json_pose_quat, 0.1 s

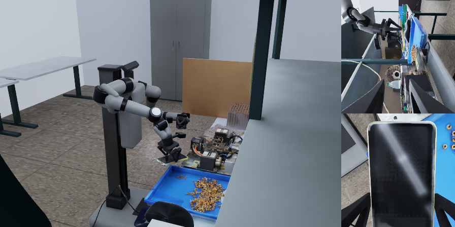R 417 -356 129, 14 20 -97, 83 -56 1, 77. L 350 45 139, 10 -100 1, -1 -1 -100, 31. Base. Camera 822 -1690 881, -28 90 -34, 96 29 0
{"right": {"position": [0.417, -0.356, 0.129], "rotation": [0.053, -0.875, -0.468, -0.109], "gripper": 0.077}, "left": {"position": [0.350, 0.045, 0.139], "rotation": [0.033, -0.038, 0.704, -0.708], "gripper": 0.031}, "base": [0.000, 0.000, 0.000]}

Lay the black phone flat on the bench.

{"right": {"position": [0.412, -0.317, 0.135], "rotation": [0.066, -0.812, -0.569, -0.110], "gripper": 0.036}, "left": {"rotation": [0.032, -0.037, 0.704, -0.709]}}
